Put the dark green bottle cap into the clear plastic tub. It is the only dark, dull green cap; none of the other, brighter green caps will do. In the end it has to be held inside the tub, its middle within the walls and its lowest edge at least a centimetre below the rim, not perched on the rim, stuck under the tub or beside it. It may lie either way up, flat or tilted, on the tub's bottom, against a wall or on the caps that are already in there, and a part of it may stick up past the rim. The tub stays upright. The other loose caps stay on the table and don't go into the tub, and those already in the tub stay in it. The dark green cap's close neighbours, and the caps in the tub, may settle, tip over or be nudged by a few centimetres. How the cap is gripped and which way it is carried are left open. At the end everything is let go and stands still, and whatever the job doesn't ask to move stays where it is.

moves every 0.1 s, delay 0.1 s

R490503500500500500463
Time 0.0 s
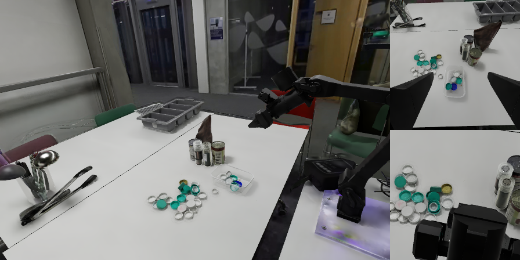C525 R551584440437564545559501581086

R481505500500500499463
R463512499501500498478
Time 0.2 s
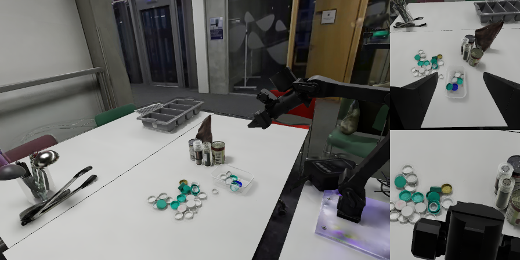C525 R547585440437564544558501581050

R451518499
R442526497501500497507
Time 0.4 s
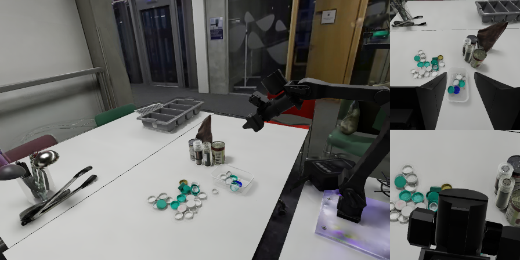C525 R538589440439565545558499581052

R441530497502500496500
R441534496502500496500
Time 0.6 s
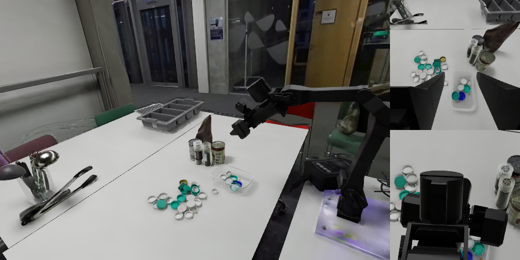C525 R529593439440566545558497582050

R442536496502500496500
R444539497502500496500
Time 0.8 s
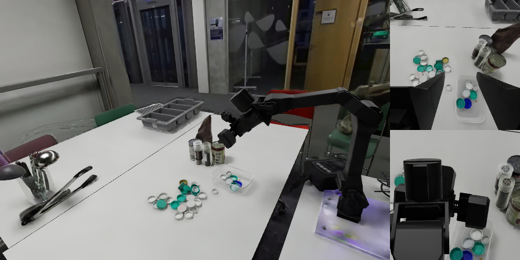C525 R517601438442568546557494582050

R445540497502500496500
R447542497502500496500
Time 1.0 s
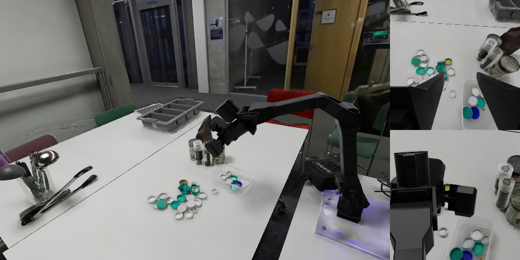C525 R506609438444569547557491582050

R447543498502500495500
R449546500502500496500
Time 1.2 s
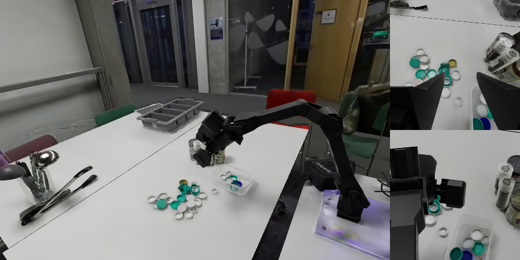C525 R495618437447570547556488582050

R452548501502500496500
R459549504502500497500
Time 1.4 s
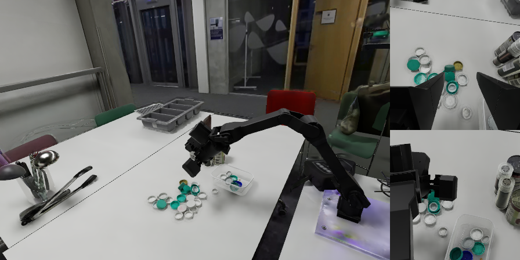C525 R483631437449571548556484582050

R464548507502500498500
R476537508
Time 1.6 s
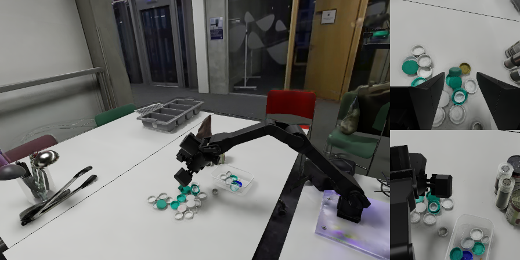C525 R478639438450572549555483581050

R487526508500500499500
R495511505
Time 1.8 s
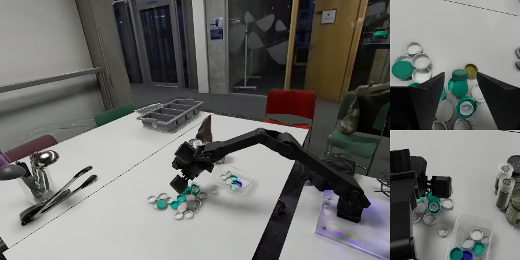C525 R474646439451572549555482581050

R498502502
hold
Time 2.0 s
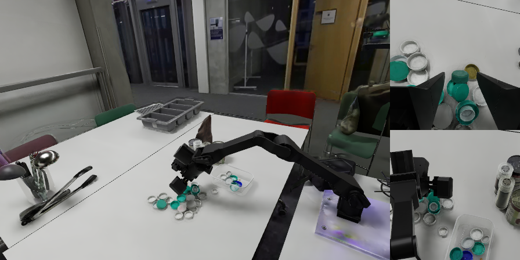C525 R473648440452572549556482581050

hold
hold
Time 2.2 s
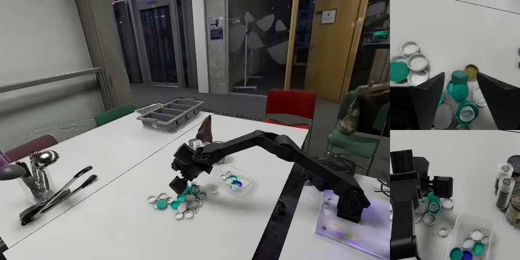C525 R473648440452572549556482581050

hold
R499506502501500500500
R498514505502501499500
R497519507503501498500
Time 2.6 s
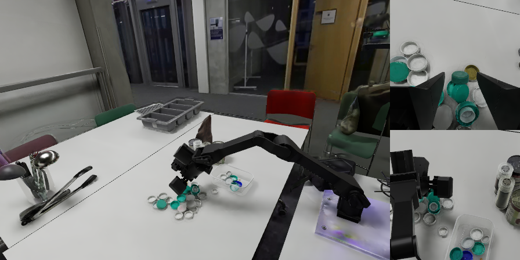C525 R473649441452572550555481581050

R496521508503500498500
R496517508
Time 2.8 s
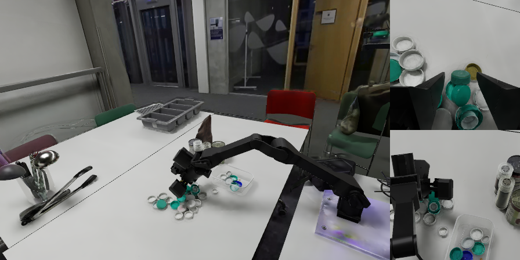C525 R472654442453572551555479580050

R497515506
R498510504
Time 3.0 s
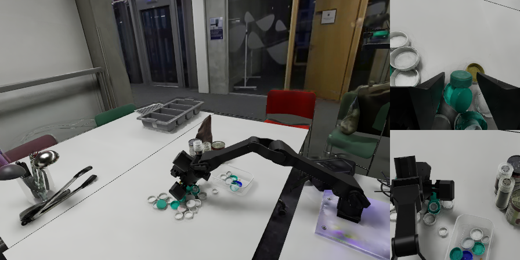C525 R472657443453571552555478580050

R498508504
R499504503
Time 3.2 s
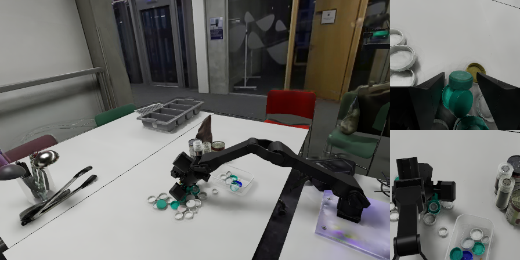C525 R471659444453571552555478580050

hold
hold
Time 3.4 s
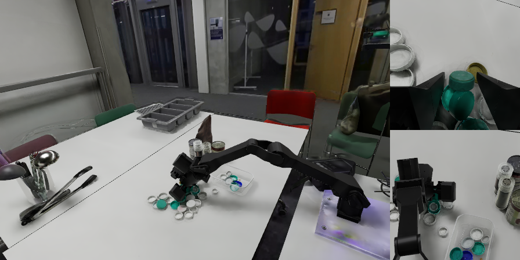C525 R471660445453571552555478580050

hold
R500500500500500500495
R500501500500500500495
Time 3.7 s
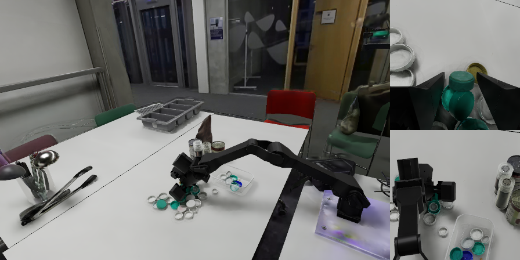C525 R471660445453571552555478580048

R500500500500500500492
R500501500500500500492
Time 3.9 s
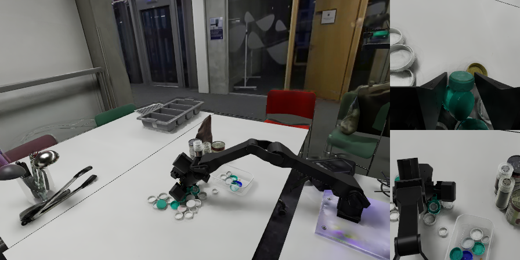C525 R471660445453571552555478580043

R500500500500500500495
R500500500500500500492
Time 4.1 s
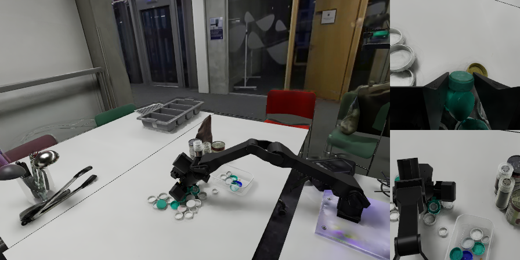C525 R471660445453571552555478580037

R500500500500500500495
R500499500500500500492
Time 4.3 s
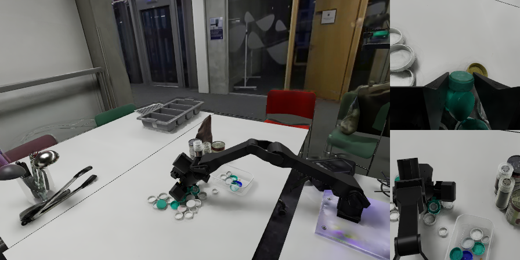C525 R471660445453571552555478580035

R500500500500500500492
R500501500500500500495
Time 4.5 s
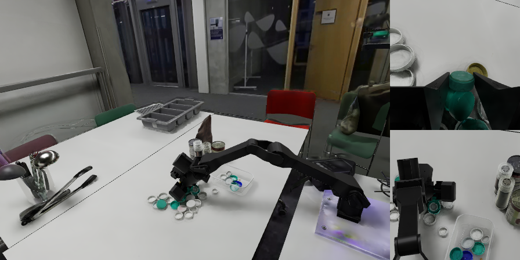C525 R471660445453571552555478580034

R500501500500500500492
R500499500500500500495
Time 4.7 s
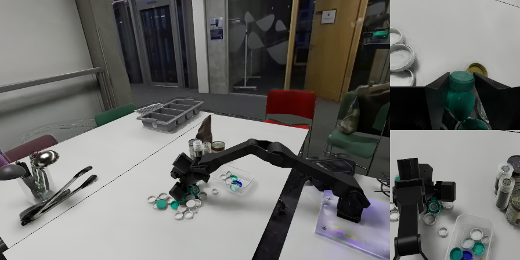C525 R471660445453571552555478580034

R500499500500500500495
R500496499500500500506
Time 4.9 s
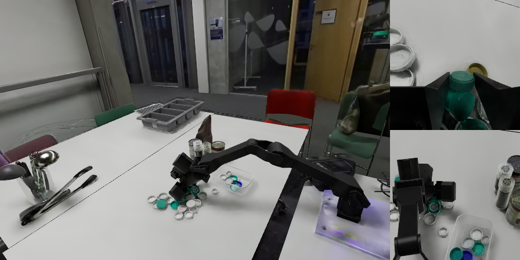C525 R471660445453571552555478580034

R501492499
R503481499
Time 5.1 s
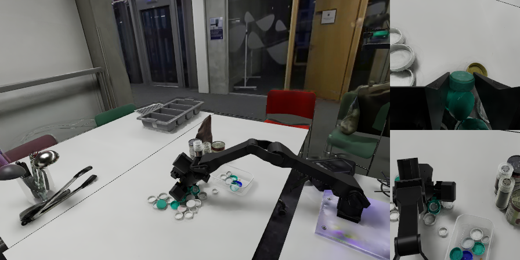C525 R471659445453572552555478580034

R505474498
R518462499497500501500
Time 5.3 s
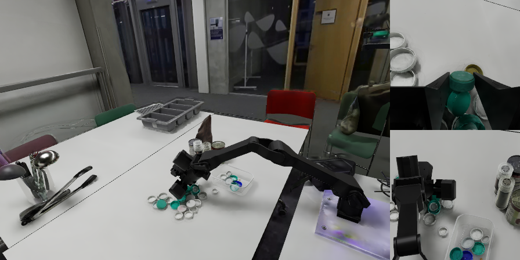C525 R472655444453571552555478580034

R530452502495500501500
R547460508493500501500
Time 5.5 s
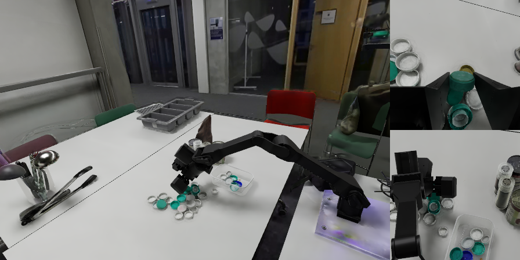C525 R477644444452573549555481581034

R558472512492500502500
R566490516491500502500
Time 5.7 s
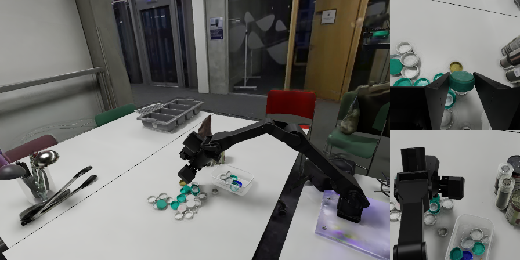C525 R486639446452574547556484582034

R567499517490499502500
R562510518491499502500
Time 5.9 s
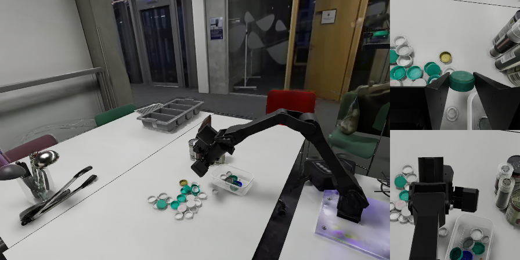C525 R499637449451576542556491582034

R556517518493500501500
R539517513496500501500
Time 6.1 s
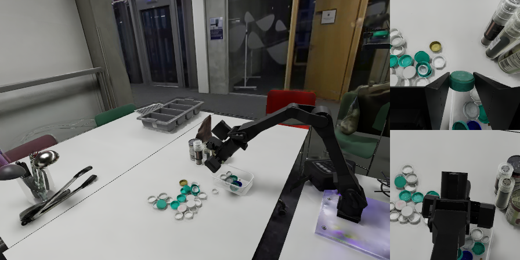C525 R511639453450578537556497583034

R525515509
R510507504
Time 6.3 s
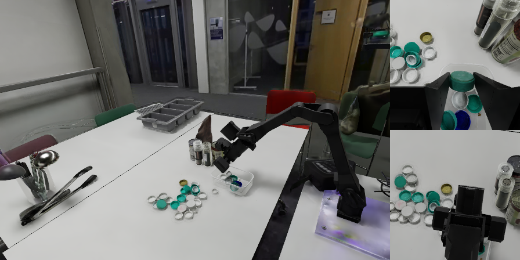C525 R519642455450579535556499583034

R503502501
hold
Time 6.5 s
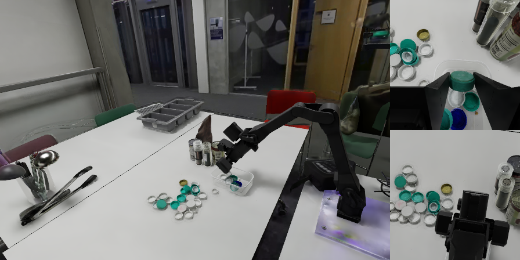C525 R521644456449579535556499583034

hold
hold
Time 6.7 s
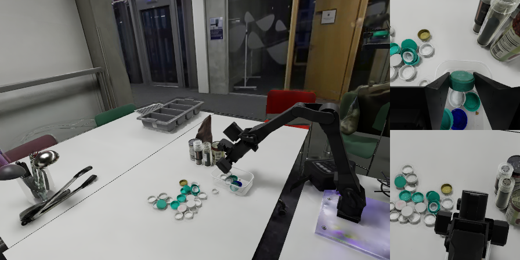C525 R520644456449579535556499583034

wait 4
R499508501499500500500
R498514503
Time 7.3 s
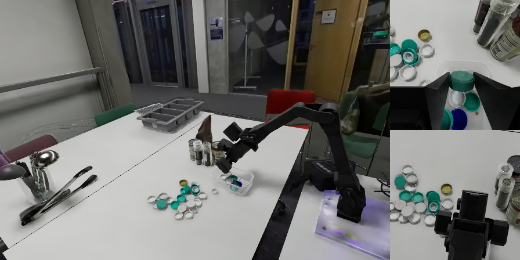C525 R520644456449579535556499583034

R495521503
R494524504
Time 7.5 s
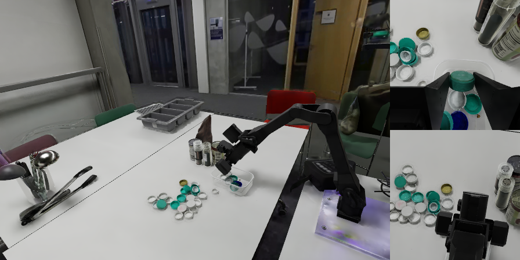C525 R520647456449579535556500583034

R495521504
R496516503
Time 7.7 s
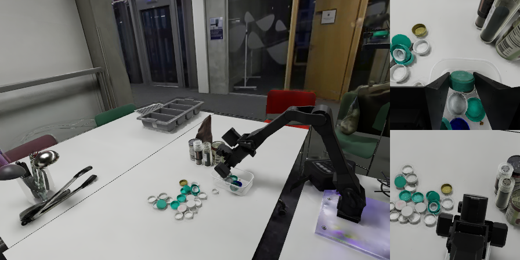C525 R518653457449579534556500583034

R496510502
R497508502
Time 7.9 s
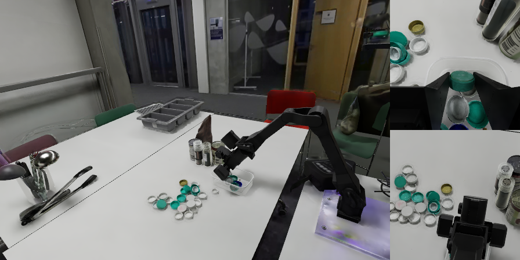C525 R518654457449579534556500583034

R499504501
hold
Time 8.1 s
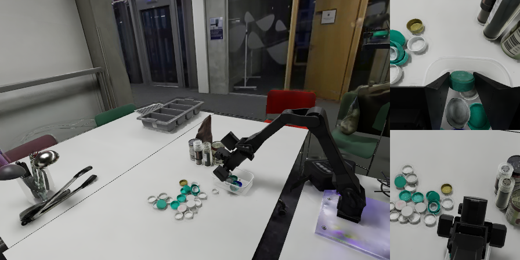C525 R517656458449579534556500583034

hold
hold
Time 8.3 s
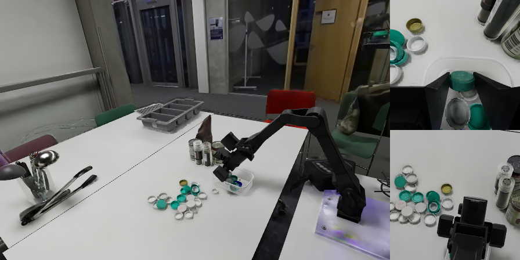C525 R517656458449579534556500583034

hold
R500500500500500500516
R500499500500500500516
R501496499500500500510
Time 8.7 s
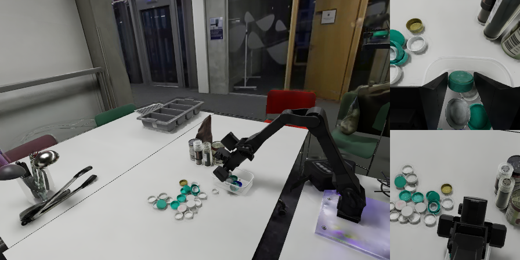C525 R517656458449579534556500583053

R502495498
R504490498
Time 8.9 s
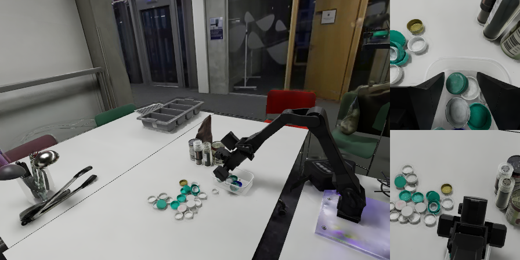C525 R518655458449579534556500583051

R506487497
R512476493
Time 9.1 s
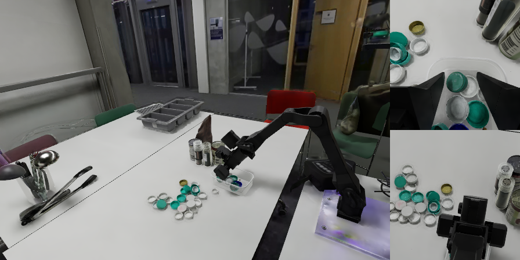C525 R519652457449579535556500583051

R517467490
R522464486
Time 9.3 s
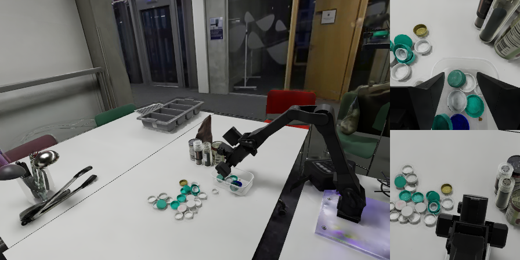C525 R521647456449579535556500583051

R525466484
R521476487
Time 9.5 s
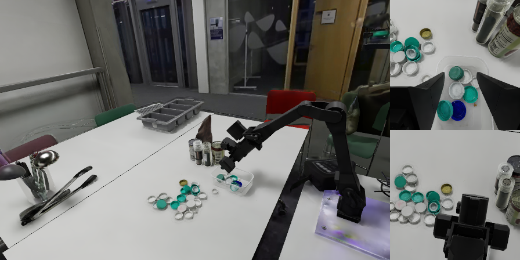C525 R526638452449579535556500583051

R516485490
R508494495
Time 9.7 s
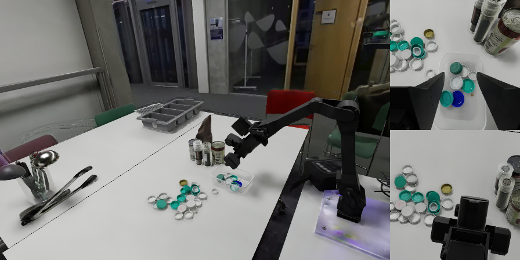C525 R529634450449579535556500583051

R503498498
hold
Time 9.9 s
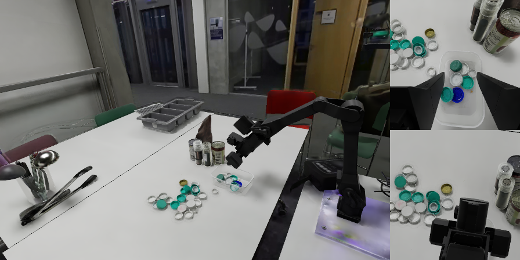C525 R530634450449579535556500583051

hold
hold
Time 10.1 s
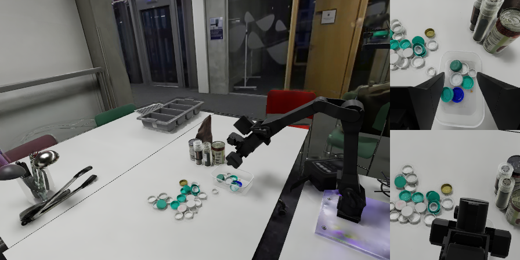C525 R530634450449579534556500583051

hold
hold
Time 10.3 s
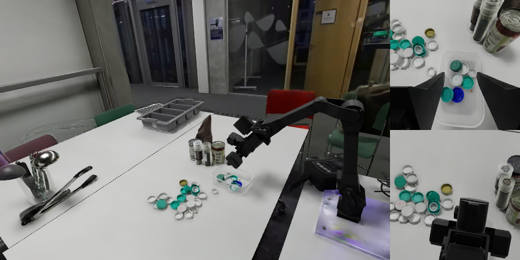C525 R530634450449579534556500583051

hold
hold
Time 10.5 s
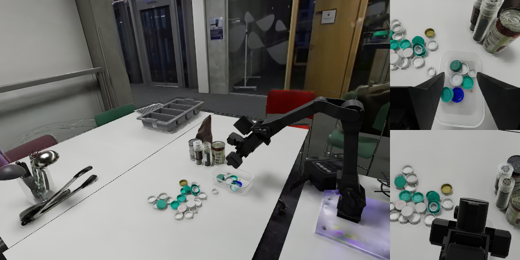C525 R530634450449579534556500583051

hold
hold
